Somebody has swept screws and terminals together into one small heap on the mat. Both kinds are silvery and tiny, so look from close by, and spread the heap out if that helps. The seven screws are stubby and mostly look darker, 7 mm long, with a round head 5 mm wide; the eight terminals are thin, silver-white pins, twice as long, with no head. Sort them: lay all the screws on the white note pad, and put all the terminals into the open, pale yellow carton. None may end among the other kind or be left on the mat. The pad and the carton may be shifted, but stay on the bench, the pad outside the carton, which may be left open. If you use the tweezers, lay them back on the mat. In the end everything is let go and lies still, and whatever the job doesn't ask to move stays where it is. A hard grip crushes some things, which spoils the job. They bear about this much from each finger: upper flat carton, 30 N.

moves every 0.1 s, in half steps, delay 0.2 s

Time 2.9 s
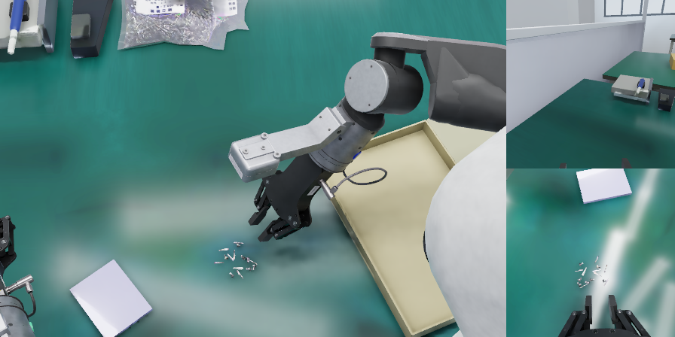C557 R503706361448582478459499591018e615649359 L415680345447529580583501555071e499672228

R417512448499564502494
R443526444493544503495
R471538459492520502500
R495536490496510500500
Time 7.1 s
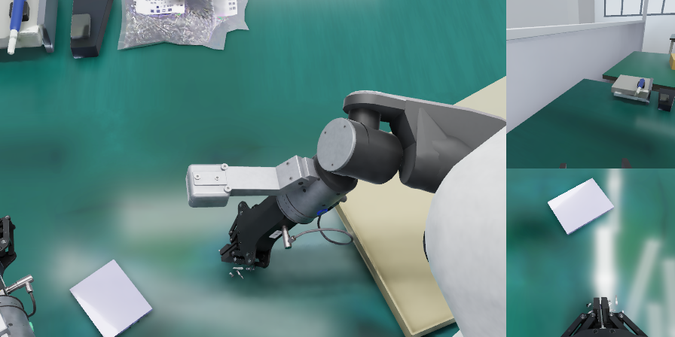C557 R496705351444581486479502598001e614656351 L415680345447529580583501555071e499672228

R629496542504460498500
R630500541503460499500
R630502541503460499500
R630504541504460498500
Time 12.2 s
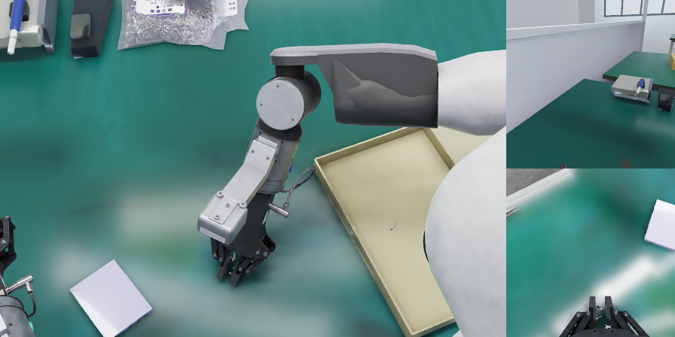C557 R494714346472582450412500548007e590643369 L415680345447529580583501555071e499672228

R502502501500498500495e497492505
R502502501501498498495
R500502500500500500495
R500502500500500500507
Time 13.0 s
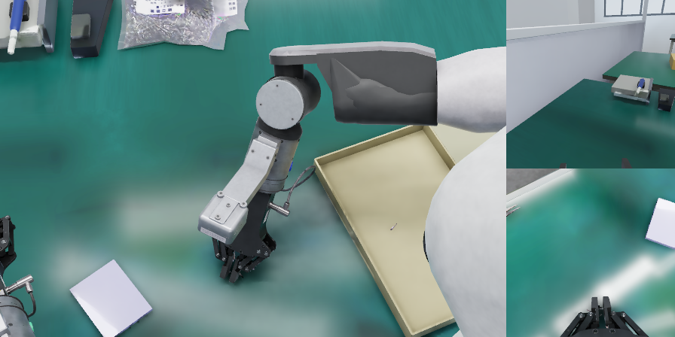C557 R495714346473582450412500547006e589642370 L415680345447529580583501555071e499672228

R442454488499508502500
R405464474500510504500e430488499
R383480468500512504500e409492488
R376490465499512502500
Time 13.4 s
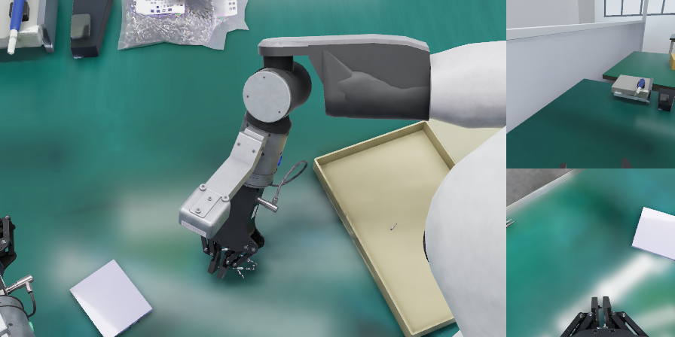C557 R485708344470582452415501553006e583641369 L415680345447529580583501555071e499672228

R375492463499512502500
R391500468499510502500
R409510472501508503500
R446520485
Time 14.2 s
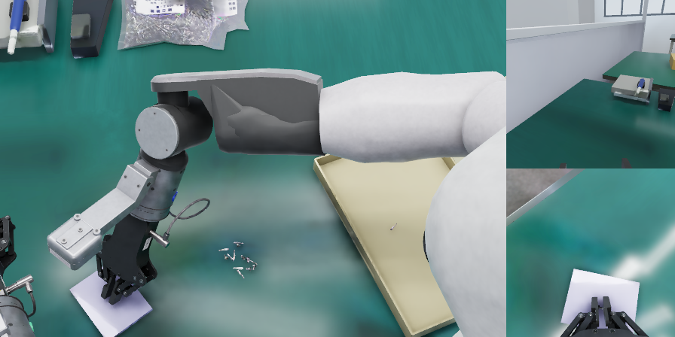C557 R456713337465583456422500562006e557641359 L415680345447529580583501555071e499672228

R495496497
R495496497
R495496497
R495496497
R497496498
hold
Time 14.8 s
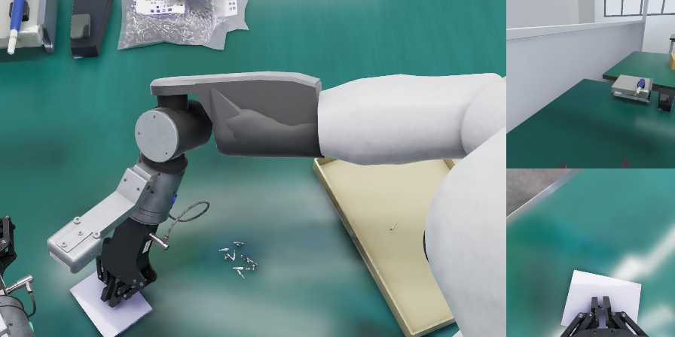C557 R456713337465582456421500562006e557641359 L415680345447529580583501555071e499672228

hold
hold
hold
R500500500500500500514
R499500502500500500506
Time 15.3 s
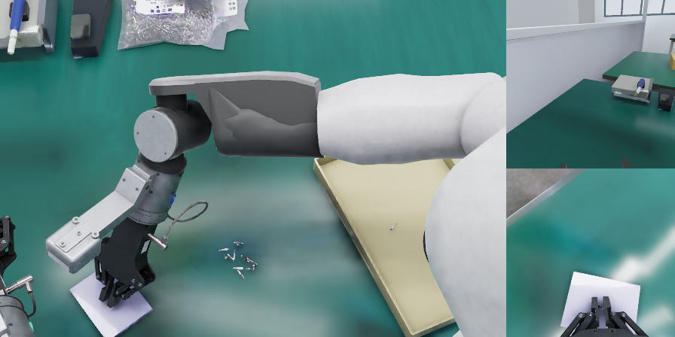C557 R455713336465582455421500562006e557641359 L415680345447529580583501555071e499672228

R509482505500512500500
R516466508500524500500
R543472517497544501500
R569484526497562501500
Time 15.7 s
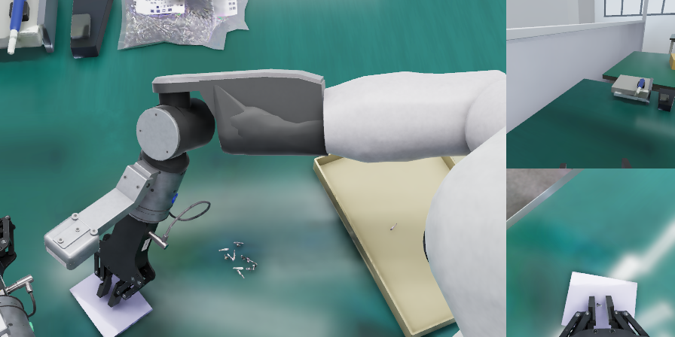C557 R456709338461583459427499569012e564643360 L415680345447529580583501555071e499672228

R586498528498566499500
R588502521497564501500
R586504520497566501500
R586508520496568500500
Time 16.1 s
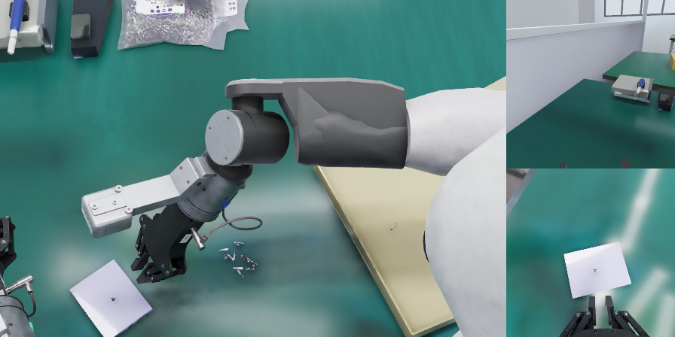C557 R469706345446582483467498594012e584654357 L415680345447529580583501555071e499672228

R585510515493568500500
R584510512493566500500
R584516519496568500500
R589520527498572499500e545538363
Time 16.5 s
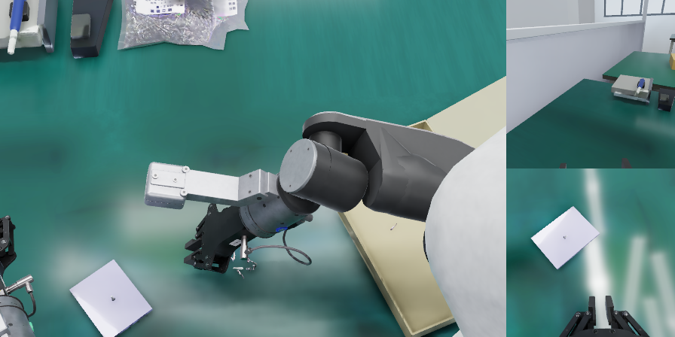C557 R485706351443582509514499599012e600667338 L415680345447529580583501555071e499672228

R563534504494546499500
R531542491493520500500
R513532498498508499500
R509524501e513494517
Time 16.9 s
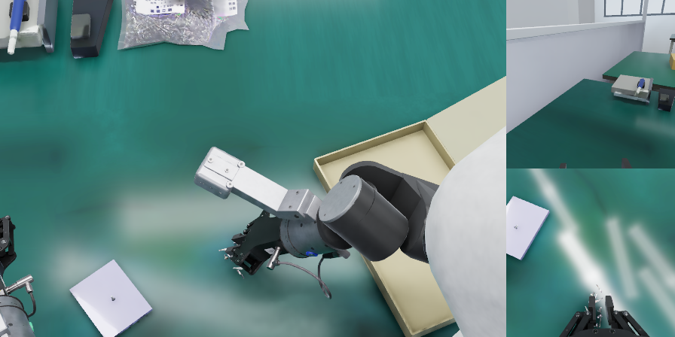C557 R496710355449581527547500589012e607671324 L415680345447529580583501555071e499672228

R503516499e513492529
R504514505
R501508503
R502504501
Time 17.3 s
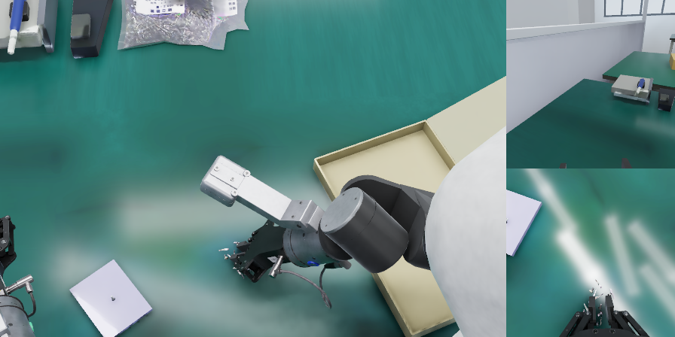C557 R497714355450582527548500588012e609671325 L415680345447529580583501555071e499672228

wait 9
R500504500500500500495
R500504500500500500495
R501502498500500500495
R500500496e503496511
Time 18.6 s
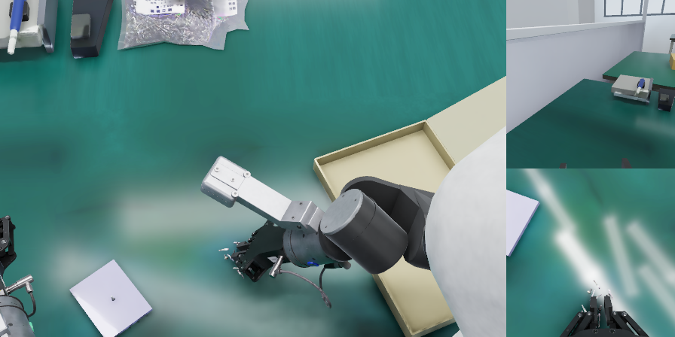C557 R497715356450582528548499588004e609670326 L415680345447529580583501555071e499672228

Re503496511
hold
R498500499497500501507
hold
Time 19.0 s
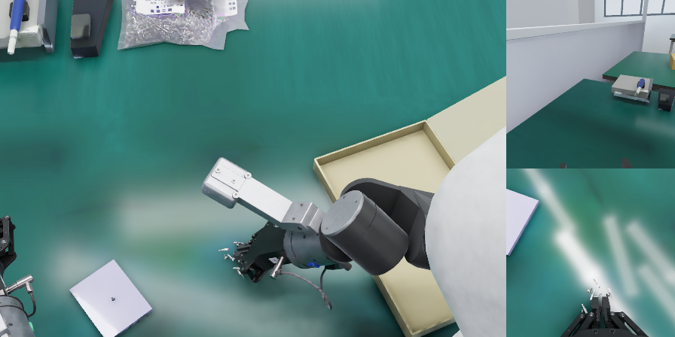C557 R498715355450582528548499588004e610670327 L415680345447529580583501555071e499672228

hold
hold
hold
R500486500500494500500
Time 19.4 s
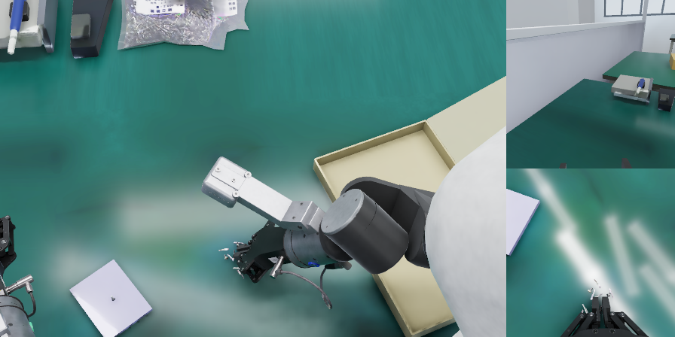C557 R498715355450582527548500588004e610670327 L415680345447529580583501555071e499672228

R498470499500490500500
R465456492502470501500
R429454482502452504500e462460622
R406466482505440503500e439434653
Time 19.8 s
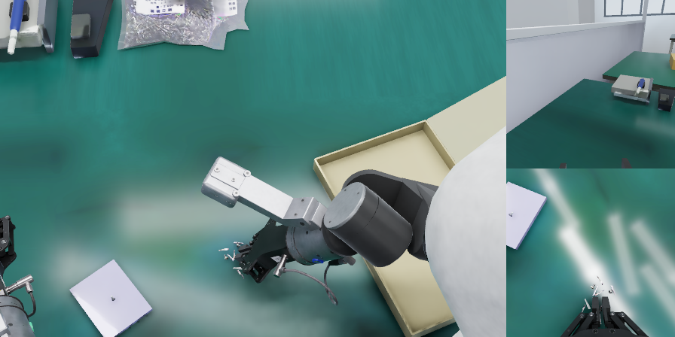C557 R496711352448583519537502593004e607667335 L415680345447529580583501555071e499672228

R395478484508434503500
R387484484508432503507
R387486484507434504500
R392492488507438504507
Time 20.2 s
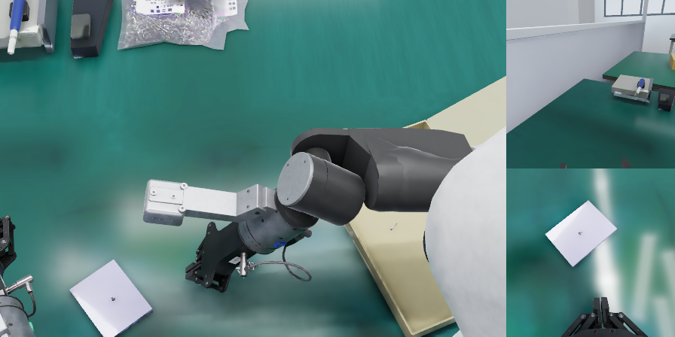C557 R477709343444582491490504599000e594656356 L415680345447529580583501555071e499672228

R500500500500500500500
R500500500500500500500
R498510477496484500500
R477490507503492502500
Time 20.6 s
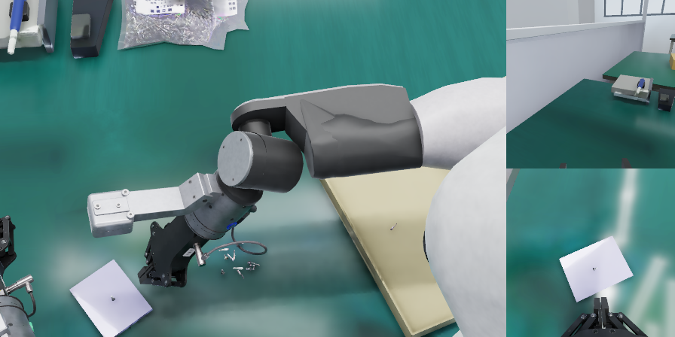C557 R470711339447582479470505595000e582647365 L415680345447529580583501555071e499672228

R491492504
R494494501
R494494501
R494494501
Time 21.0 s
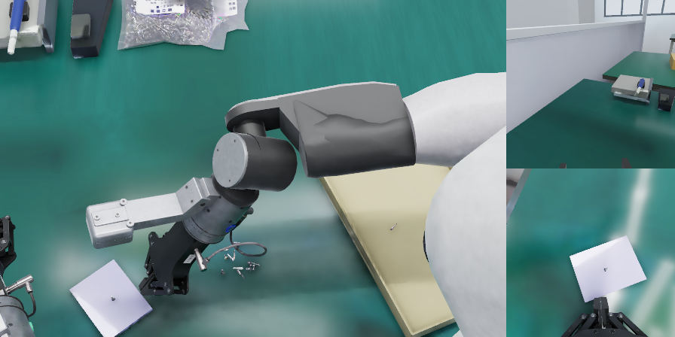C557 R467710339448583478466504594000e580645366 L415680345447529580583501555071e499672228

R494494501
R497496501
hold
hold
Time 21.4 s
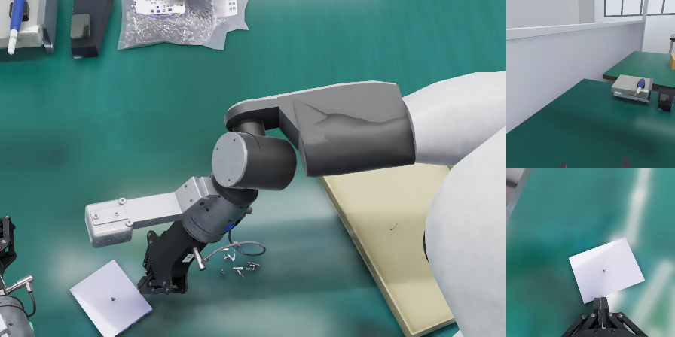C557 R467710340447582478466504594000e580644367 L415680345447529580583501555071e499672228

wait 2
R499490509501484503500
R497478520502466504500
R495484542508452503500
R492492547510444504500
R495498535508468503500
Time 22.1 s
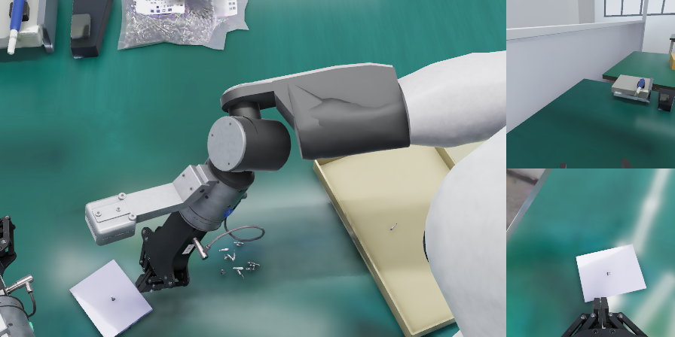C557 R466707341452581466445503584000e577639370 L415680345447529580583501555071e499672228

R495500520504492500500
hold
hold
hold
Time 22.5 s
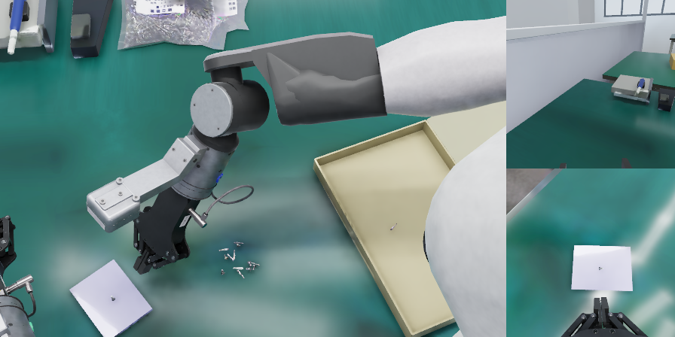C557 R466707345456581462434500575000e573632372 L415680345447529580583501555071e499672228

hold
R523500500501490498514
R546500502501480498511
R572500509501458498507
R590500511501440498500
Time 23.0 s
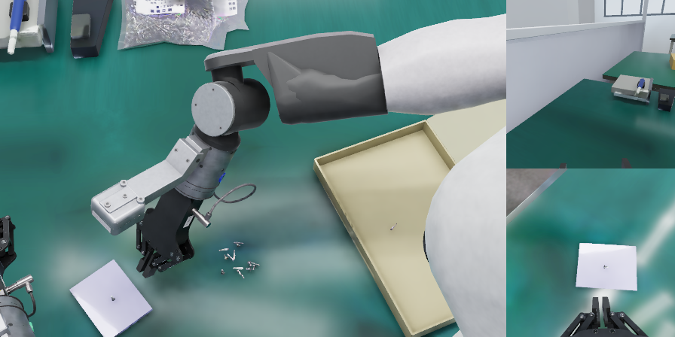C557 R470707344460582459428500569011e574631373 L415680345447529580583501555071e499672228

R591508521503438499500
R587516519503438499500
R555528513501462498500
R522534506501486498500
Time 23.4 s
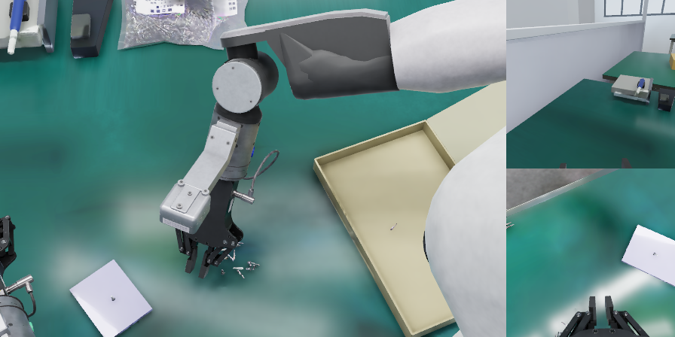C557 R489708345483582445404500529011e575628375 L415680345447529580583501555071e499672228

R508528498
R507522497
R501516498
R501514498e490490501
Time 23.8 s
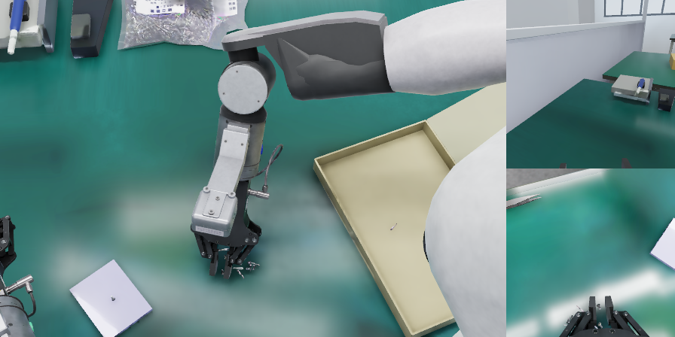C557 R492713346487582445403500523011e574628374 L415680345447529580583501555071e499672228

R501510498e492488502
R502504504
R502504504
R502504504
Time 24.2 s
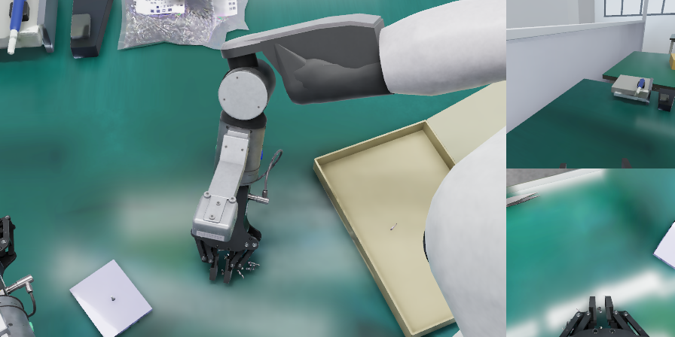C557 R492714346487582444403500523011e573627374 L415680345447529580583501555071e499672228

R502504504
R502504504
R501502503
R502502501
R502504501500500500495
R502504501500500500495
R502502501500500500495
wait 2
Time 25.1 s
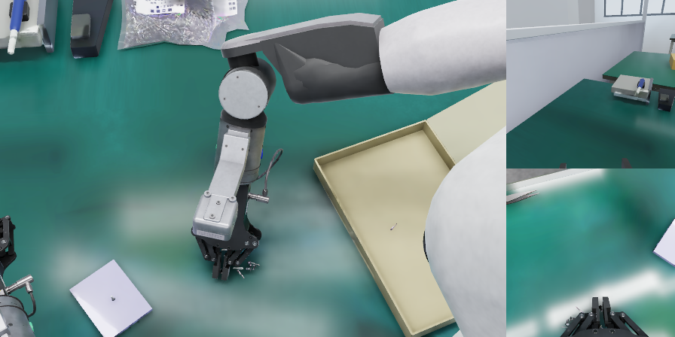C557 R492715346487582445403500523004e573627374 L415680345447529580583501555071e499672228

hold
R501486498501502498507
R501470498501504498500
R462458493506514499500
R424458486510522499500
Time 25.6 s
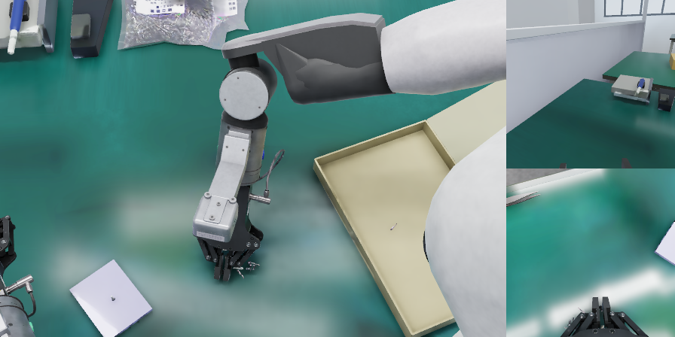C557 R492713346487583445403501524004e572626374 L415680345447529580583501555071e499672228

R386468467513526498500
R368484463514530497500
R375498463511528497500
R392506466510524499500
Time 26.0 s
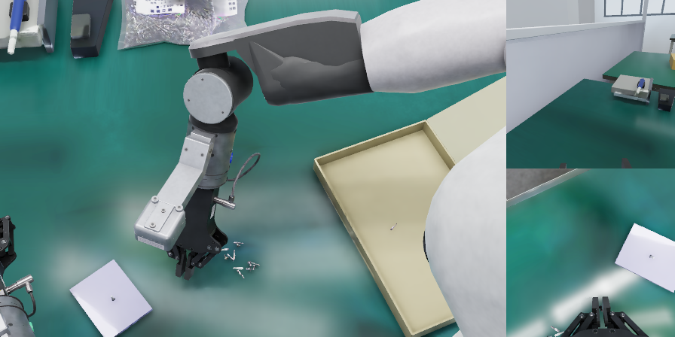C557 R473709342480588457410502544004e564625371 L415680345447529580583501555071e499672228

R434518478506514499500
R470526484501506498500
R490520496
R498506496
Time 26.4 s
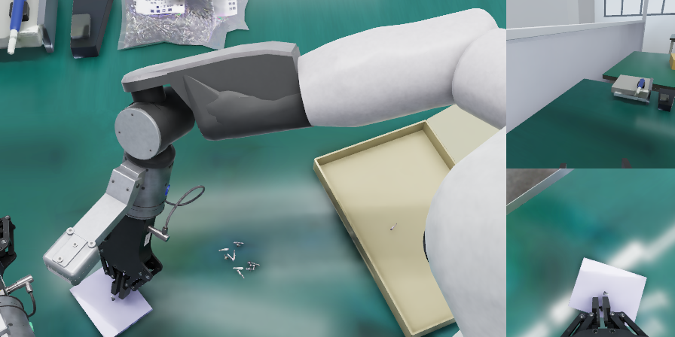C557 R459712338476590463416500555004e551626363 L415680345447529580583501555071e499672228

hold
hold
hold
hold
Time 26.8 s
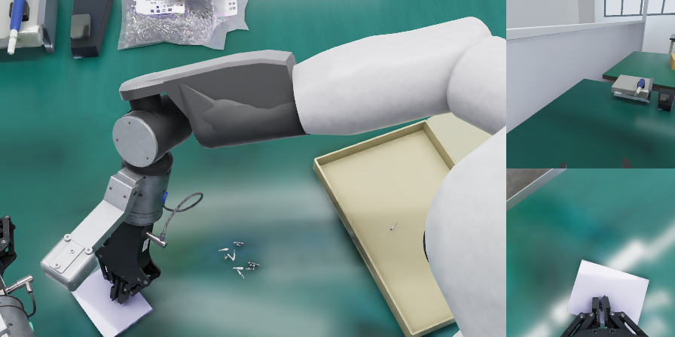C557 R459713338477590463416501555004e550627362 L415680345447529580583501555071e499672228

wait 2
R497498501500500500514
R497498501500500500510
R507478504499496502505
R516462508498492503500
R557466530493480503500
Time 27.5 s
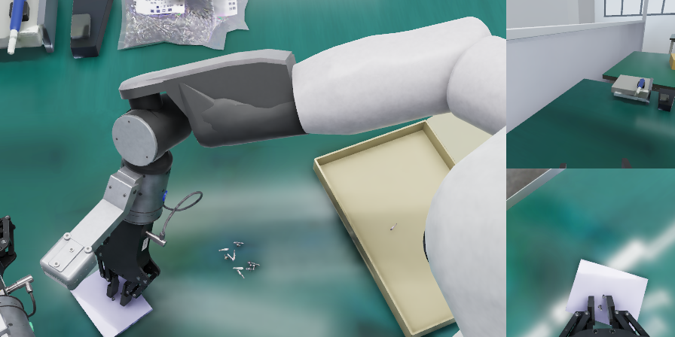C557 R459712338477590463416501554014e552626364 L415680345447529580583501555071e499672228

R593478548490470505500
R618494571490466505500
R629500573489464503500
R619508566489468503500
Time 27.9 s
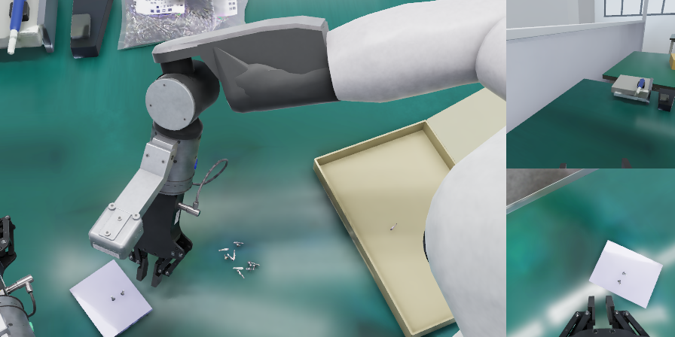C557 R475706345482586452406500535013e562624371 L415680345447529580583501555071e499672228

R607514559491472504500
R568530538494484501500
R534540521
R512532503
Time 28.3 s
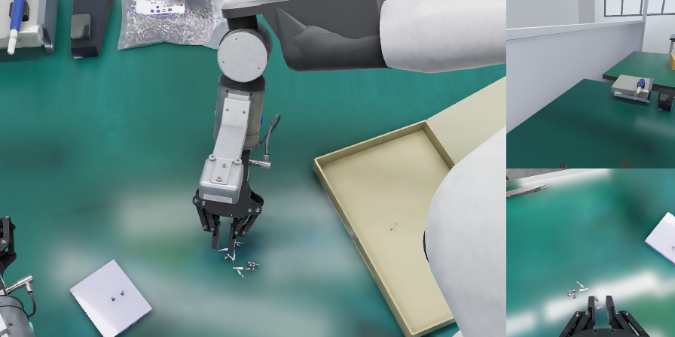C557 R495709356490582444401499516013e573624375 L415680345447529580583501555071e499672228

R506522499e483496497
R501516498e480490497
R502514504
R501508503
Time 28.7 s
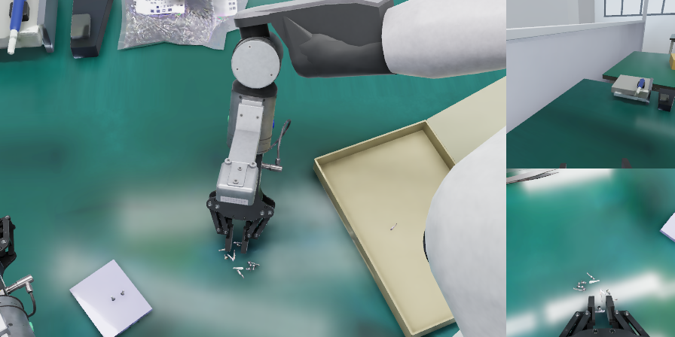C557 R497714356490582443401499516013e573625375 L415680345447529580583501555071e499672228

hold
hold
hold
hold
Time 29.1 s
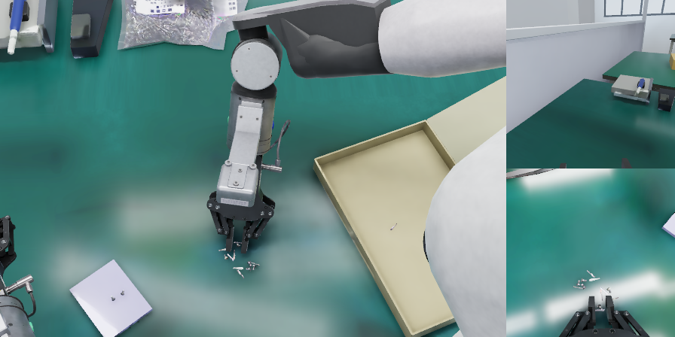C557 R497714357490582444401499515012e572624375 L415680345447529580583501555071e499672228

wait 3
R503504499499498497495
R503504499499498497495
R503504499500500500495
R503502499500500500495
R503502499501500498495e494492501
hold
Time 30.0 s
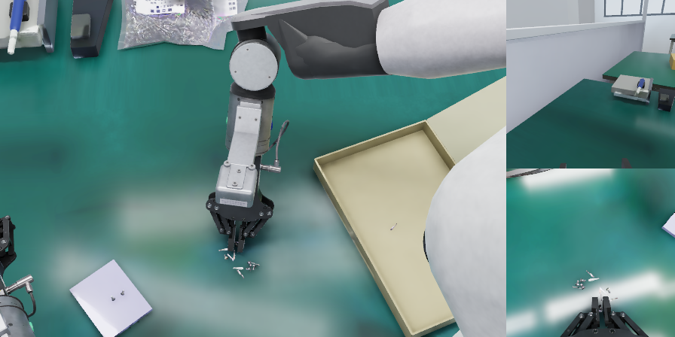C557 R497715357490582444401499515004e571624375 L415680345447529580583501555071e499672228

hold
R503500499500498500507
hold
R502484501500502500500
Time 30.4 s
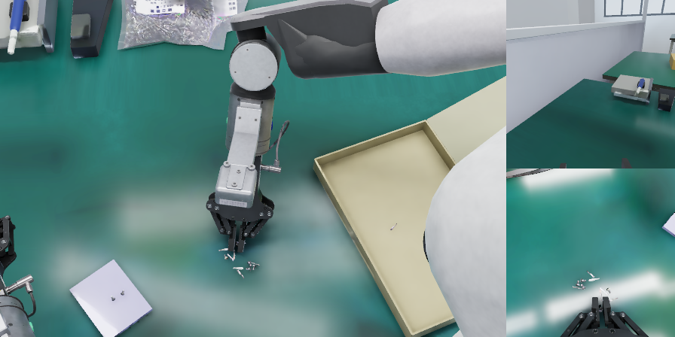C557 R497715357491582444401499515005e571623375 L415680345447529580583501555071e499672228

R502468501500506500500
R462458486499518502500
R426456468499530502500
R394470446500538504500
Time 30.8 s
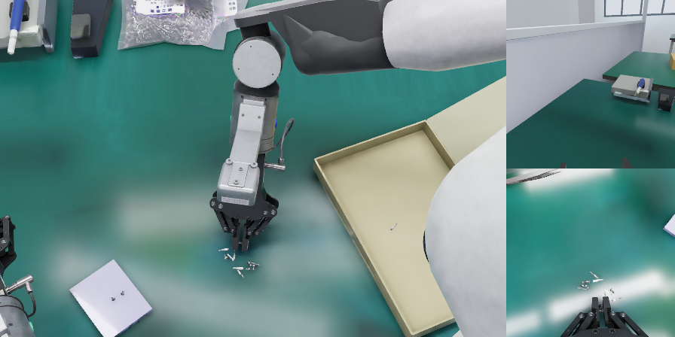C557 R496711356488582444402501522005e572622376 L415680345447529580583501555071e499672228

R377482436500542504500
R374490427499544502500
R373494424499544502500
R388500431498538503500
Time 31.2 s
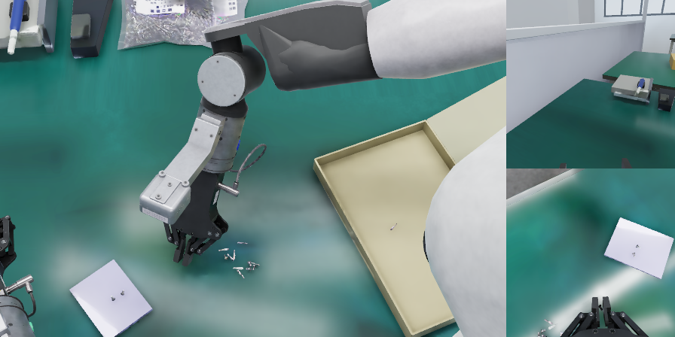C557 R473708346471583452415500552005e566623373 L415680345447529580583501555071e499672228

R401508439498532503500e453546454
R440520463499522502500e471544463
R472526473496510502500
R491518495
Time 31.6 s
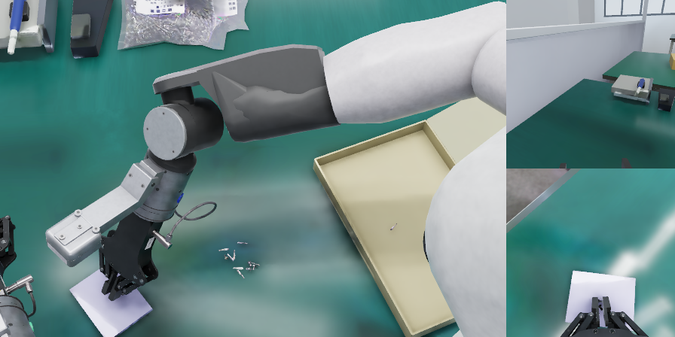C557 R454710335460582460429499570005e558628367 L415680345447529580583501555071e499672228

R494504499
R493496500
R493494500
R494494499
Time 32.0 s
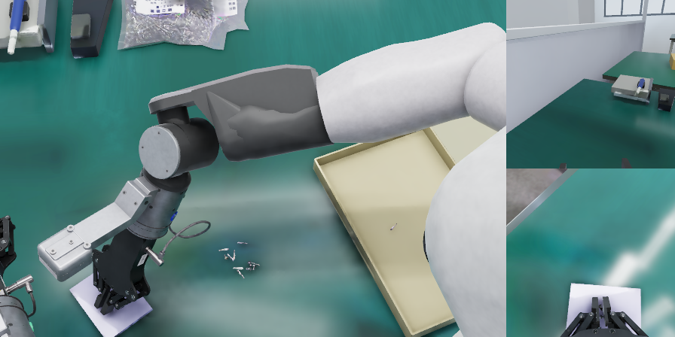C557 R454713334459582460430500572005e557631364 L415680345447529580583501555071e499672228

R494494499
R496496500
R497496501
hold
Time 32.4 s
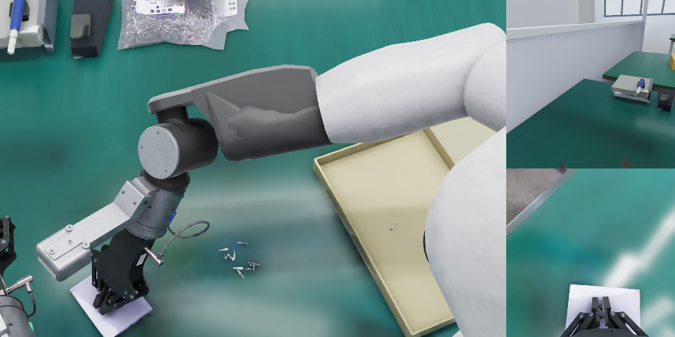C557 R453713334459582460430500572005e556631364 L415680345447529580583501555071e499672228

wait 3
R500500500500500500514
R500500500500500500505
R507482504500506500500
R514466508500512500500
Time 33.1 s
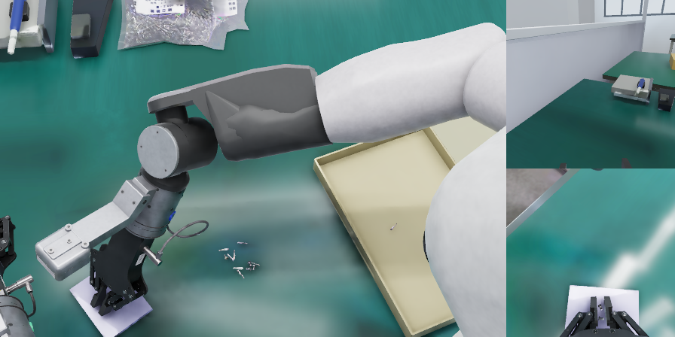C557 R453713334459582460430499572013e558631365 L415680345447529580583501555071e499672228

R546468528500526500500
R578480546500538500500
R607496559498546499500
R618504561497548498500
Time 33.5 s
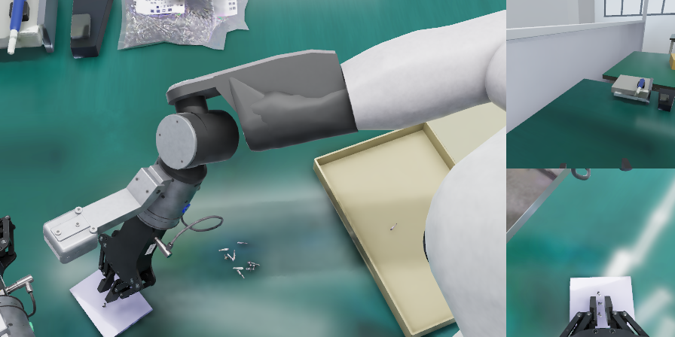C557 R460706340452582470445498583009e570632370 L415680345447529580583501555071e499672228

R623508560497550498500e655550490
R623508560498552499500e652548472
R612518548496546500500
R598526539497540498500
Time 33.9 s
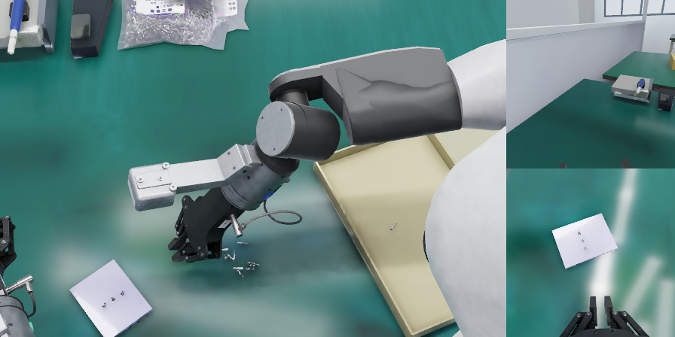C557 R482705354443581489479498598009e597638371 L415680345447529580583501555071e499672228

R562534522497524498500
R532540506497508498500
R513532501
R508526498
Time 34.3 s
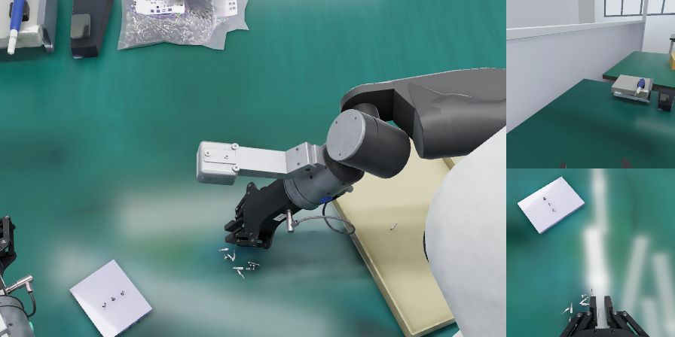C557 R495710360442581498497500600009e612641367 L415680345447529580583501555071e499672228

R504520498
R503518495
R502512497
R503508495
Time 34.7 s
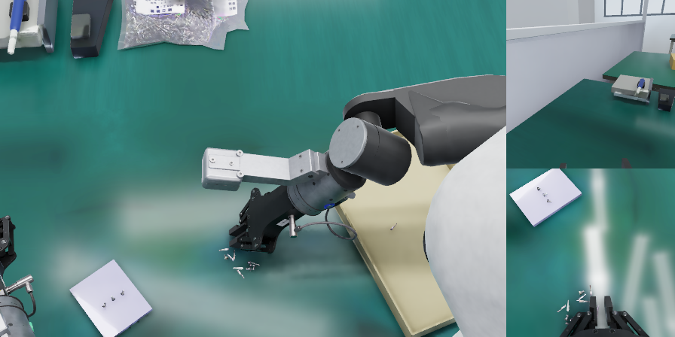C557 R496714360442581499498500600009e612642367 L415680345447529580583501555071e499672228

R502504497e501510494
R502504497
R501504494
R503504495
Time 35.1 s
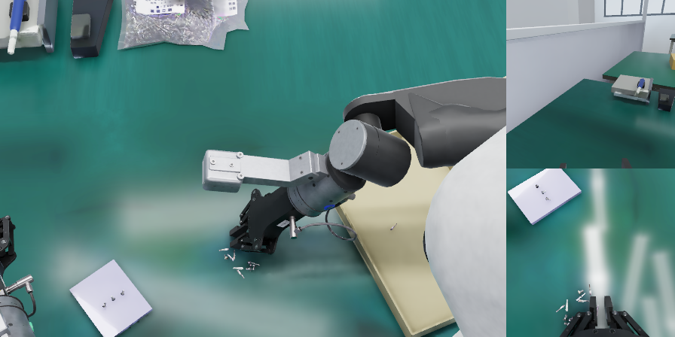C557 R496714360442582499498500600009e612643366 L415680345447529580583501555071e499672228

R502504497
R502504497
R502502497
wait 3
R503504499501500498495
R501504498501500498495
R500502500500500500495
